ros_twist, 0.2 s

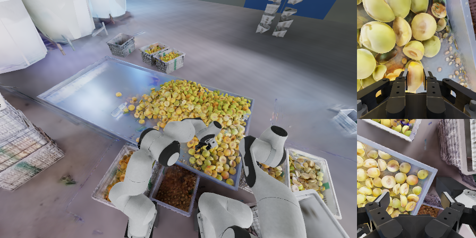R 268 -424 717, 0 1 -100, -100 -2 0, 85. L 457 -143 493, -5 28 -96, -63 74 24, 24. Camera -123 6 1545, 64 3 -76, 7 -100 2

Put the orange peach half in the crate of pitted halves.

right_twist: {linear: {x: 0.000, y: 0.000, z: 0.000}, angular: {x: 0.00, y: 0.00, z: 0.00}}
right_gripper: {position: 0.085}
left_twist: {linear: {x: -0.087, y: 0.253, z: 0.002}, angular: {x: -0.11, y: 0.00, z: 0.19}}
left_gripper: {position: 0.024}
